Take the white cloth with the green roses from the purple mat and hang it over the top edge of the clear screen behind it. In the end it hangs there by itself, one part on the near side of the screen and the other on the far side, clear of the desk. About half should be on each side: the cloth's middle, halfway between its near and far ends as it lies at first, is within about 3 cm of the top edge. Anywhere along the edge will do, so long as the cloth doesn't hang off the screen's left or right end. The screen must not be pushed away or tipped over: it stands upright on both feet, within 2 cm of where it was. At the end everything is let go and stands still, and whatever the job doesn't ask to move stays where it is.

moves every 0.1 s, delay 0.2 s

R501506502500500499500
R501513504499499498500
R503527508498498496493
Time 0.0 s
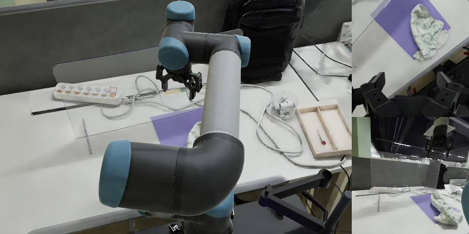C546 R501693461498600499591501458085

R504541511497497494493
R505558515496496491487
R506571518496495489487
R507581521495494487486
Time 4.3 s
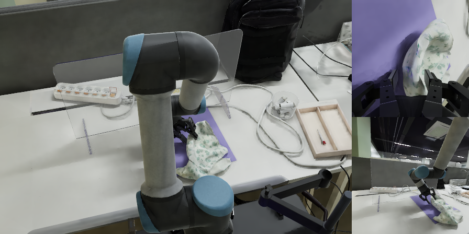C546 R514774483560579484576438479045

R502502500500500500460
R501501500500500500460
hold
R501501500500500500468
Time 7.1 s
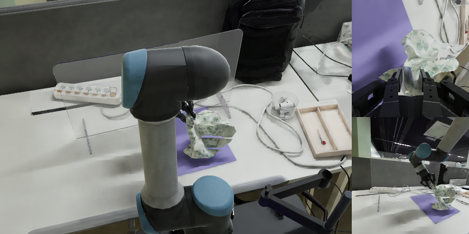C546 R511741483559580489579440488029

R483403503501487503490
R483403503501487503490
R483403502501487503490
R484402502501487503490
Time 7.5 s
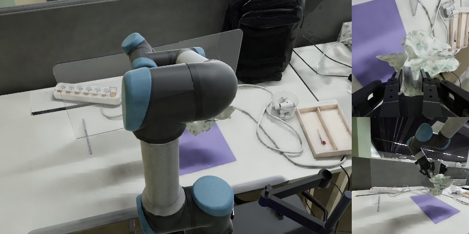C546 R508719484558581496581442497029

R484402501501487503490
R484402501500487503490
R483402501500487503490
R483403502500488503490
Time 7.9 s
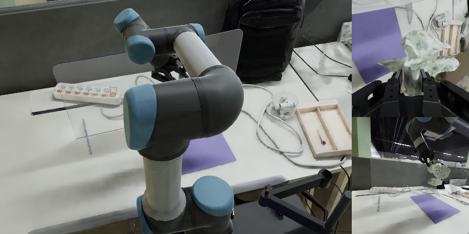C546 R504694485556583503582444507029

R483403503501488503490
R481412514501489503490
R479420524501489503490
R478440538501492503490
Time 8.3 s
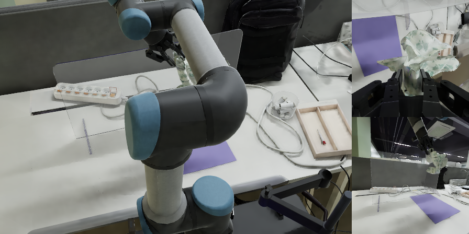C546 R500675486554584507582445514029

R478458549501494502490
R479475556500496501490
R479487560
R480495562
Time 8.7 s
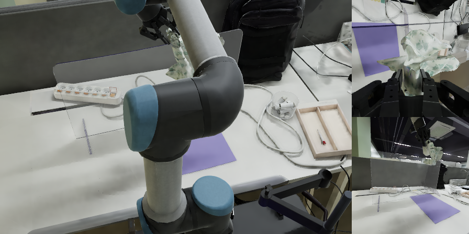C546 R495659496552585511582447520029

R480499562
R482501556
R484501549
R488500535
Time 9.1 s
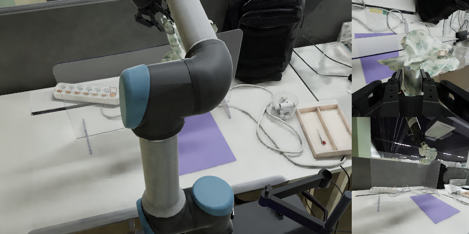C546 R491658510552585512582447521029

R492499522
R495498512
R496497505
R497497502
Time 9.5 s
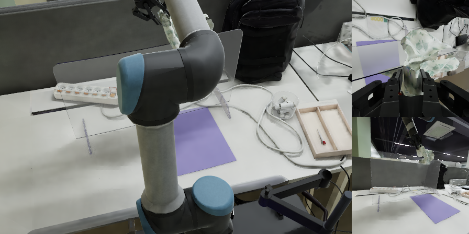C546 R489659519552585512582447521028

R498497500
R498497500
R499498499
hold
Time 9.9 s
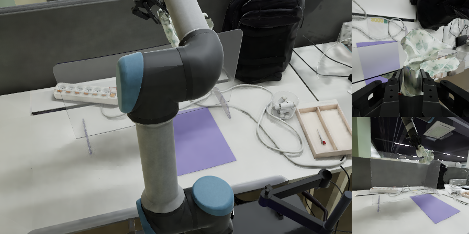C546 R488658519552585512582447521028

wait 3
R501507498
R501514497501500501490
R501521494503500501490
R502526491505500502490
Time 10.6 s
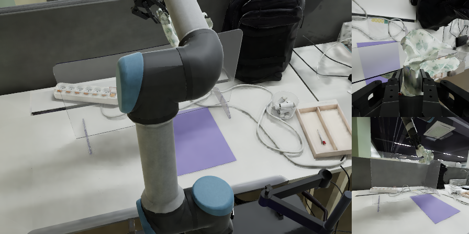C546 R488658519552585512582447522028

R503524487508500503490
R505522483512500504490
R505519481514500505490
R506518480516500505490
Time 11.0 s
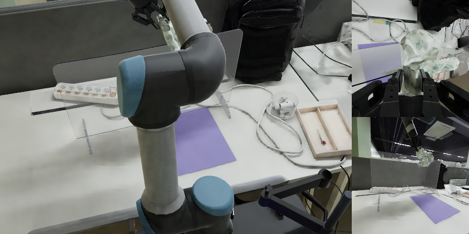C546 R488664517550585516583448519028

R505519484515500505490
R504519489514500504490
R503519494511501503490
R502517498508501503490
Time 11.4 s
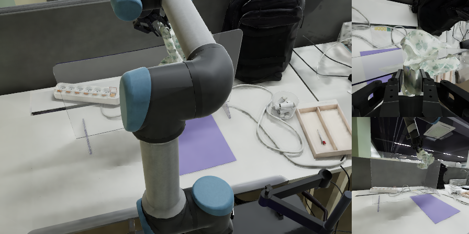C546 R489668513547585526585449513028

R501513503498501500490
R500508508490500497490
R498505512481500494490
R497503515475500492490
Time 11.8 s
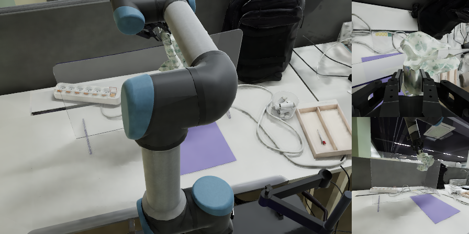C546 R489672512545584531586450510028

R497503517472500490490
R497503517470500490490
R497505516469500489490
R497506516468500489490
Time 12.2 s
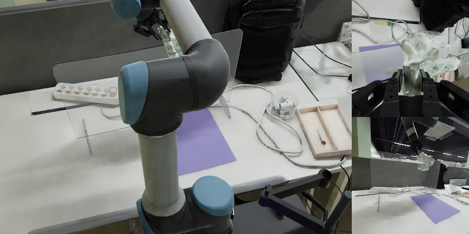C546 R489672516550585516583448519028

R496507515468500489490
R496508515468500489490
R497509513468500489490
R497511512469500490490
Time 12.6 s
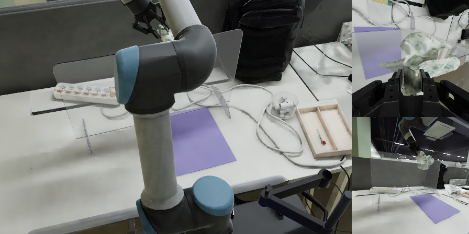C546 R488673519557582493578447533028

R498510510473500491490
R499509508477500492490
R499507506484500495490
R500505504490500497490
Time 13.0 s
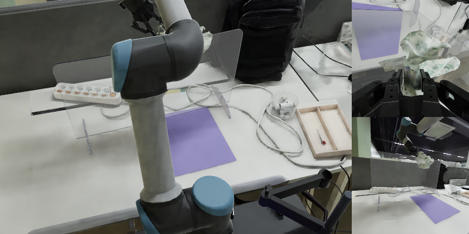C546 R487675522564573474574451546028

R500504503495500498490
R500503502
R500502501
R500502501
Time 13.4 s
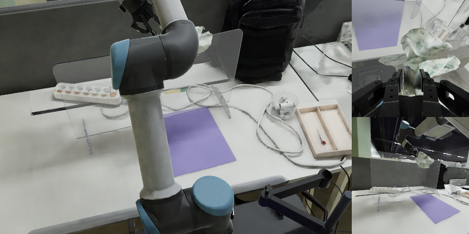C546 R487676523566567466573454551028

hold
hold
hold
hold
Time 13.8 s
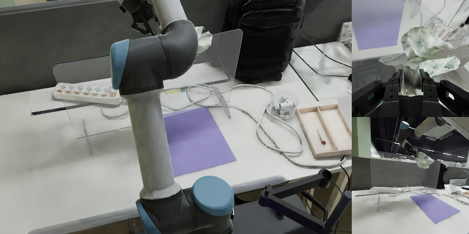C546 R487677523566567466573454551028

hold
hold
R500500500500500500527
R500500500500500500527
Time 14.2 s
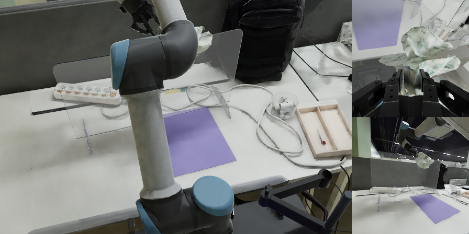C546 R487677523566567466572454551028

R500500500500500500527
R500500500500500500527
R500500500500500500522
R500500500500500500507
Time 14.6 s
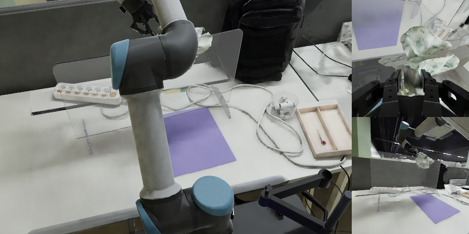C546 R487677523566567466572454551041

hold
hold
hold
hold
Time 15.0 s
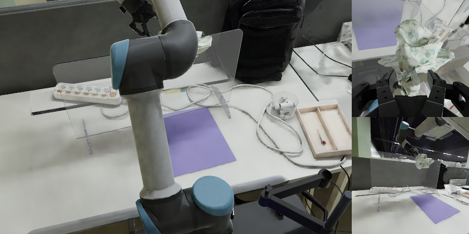C546 R487677523566567466572454551055

hold
hold
hold
R495495502
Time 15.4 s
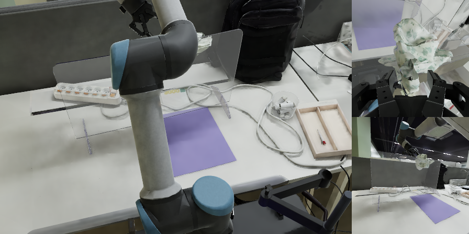C546 R487677523566567466572454551055

R490490503
R483481502502500501500
R477475500505500502500
R472468493512500504500
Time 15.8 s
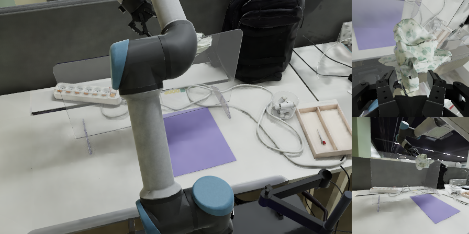C546 R486676524566567466572454551055

R468462486517500506500
R465458479523499508500
R464453475526499509500
R465454473527499509500
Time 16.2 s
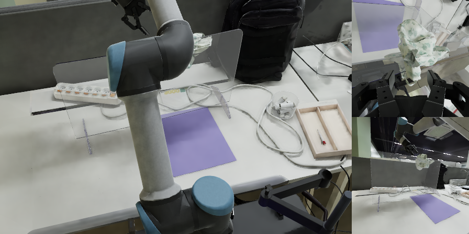C546 R480669523565571472574452547055

R466455473526500509500
R472462477522500507500
R477469481518500506500
R485479486512500504500
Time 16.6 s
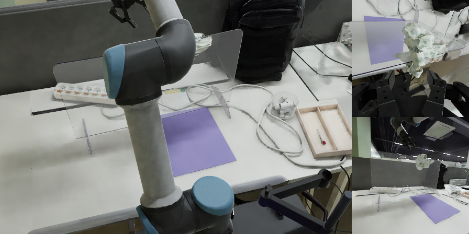C546 R470657517559580491577447536055

R491486491507500503500
R496492494504500502500
R498495496
R500497497
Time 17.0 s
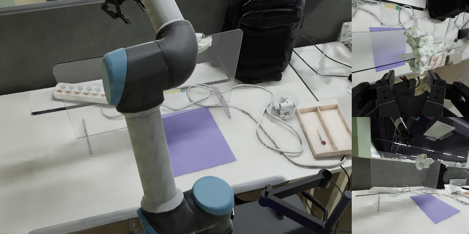C546 R466653514557582498579447531055

R500498498
R500498498
hold
hold
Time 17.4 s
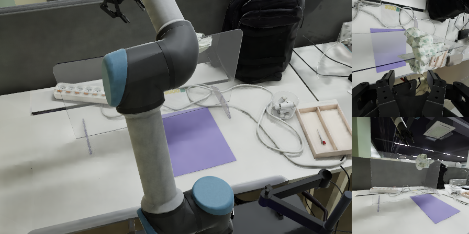C546 R466652514556583499579447530055

hold
hold
hold
hold
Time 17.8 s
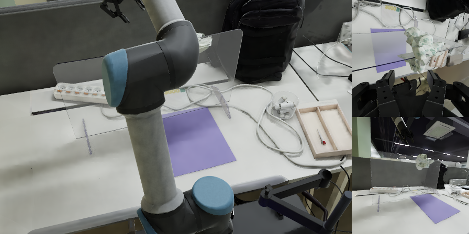C546 R466652513556583499579447530055

hold
hold
hold
hold
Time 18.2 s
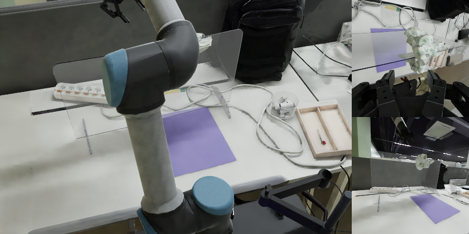C546 R466652513556583499579447530055

hold
hold
hold
hold
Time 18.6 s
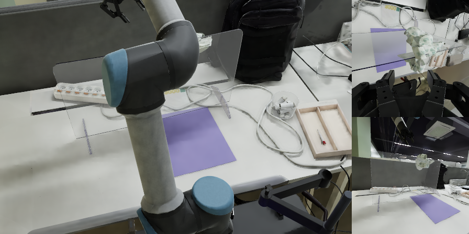C546 R466652513556583499579447530055

hold
hold
hold
hold
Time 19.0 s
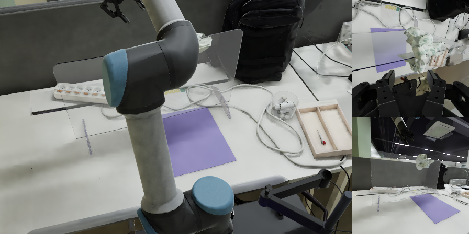C546 R466652513556583499579447530055

done
